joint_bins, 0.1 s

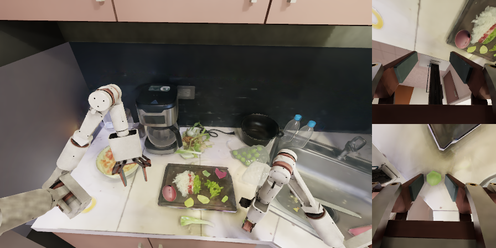R joints 128 -71 -121 -115 46 131 -3, 347 -235 169, 1 0 -100, 81 -59 0, 44. L joints -130 -90 132 -115 -65 138 -102, 421 181 326, -25 -8 -97, 28 -96 0, 63. Torso joints 601. Base. Camera 112 1 843, 77 0 -64, 1 -100 0

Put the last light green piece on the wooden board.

128 128 128 128 128 128 128 127 128 128 128 128 128 128 128 207 128 128 128 128
